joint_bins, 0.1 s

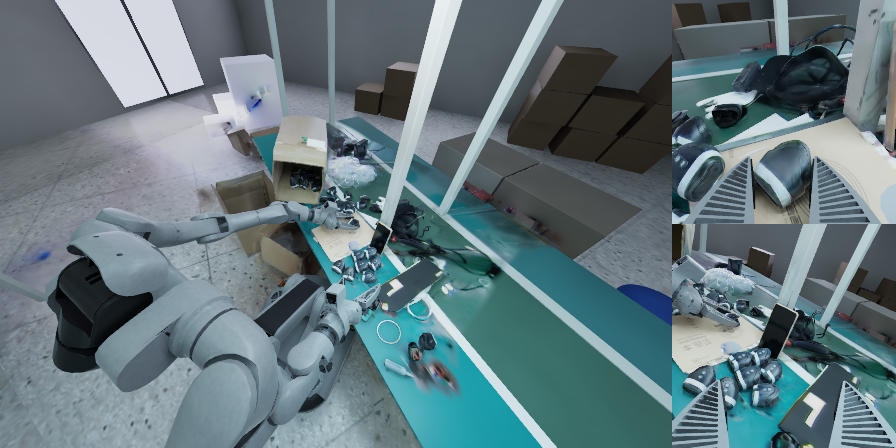R joints -156 5 4 -166 -21 -23 16, 356 -255 186, 92 1 -40, 14 -94 31, 119. L joints 47 23 49 -67 -30 16 -17, 727 -51 42, 63 -63 -45, -73 -68 -7, 62. Camera -2 -358 871, 59 33 -73, 50 -87 1

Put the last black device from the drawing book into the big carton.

128 128 128 128 128 128 128 252 128 128 128 128 128 128 128 124
